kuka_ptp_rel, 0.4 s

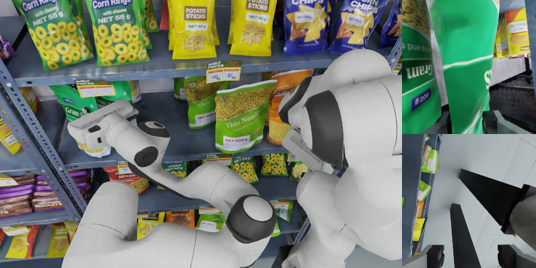R joints 135 23 -140 -166 33 119 85, 251 -283 66, -33 31 -89, -92 -31 23, 51. L joints 76 -100 -100 -150 -162 173 -71, 436 374 229, 76 65 0, -64 76 11, 19. Camera -290 96 865, 67 -7 -74, -10 -99 0

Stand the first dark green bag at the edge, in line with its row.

R: GRIP(53.9)
L: PTP_REL {A1 0.37, A2 1.52, A3 2.41, A4 -0.30, A5 1.54, A6 -0.32, A7 1.06}
L: GRIP(13.4)
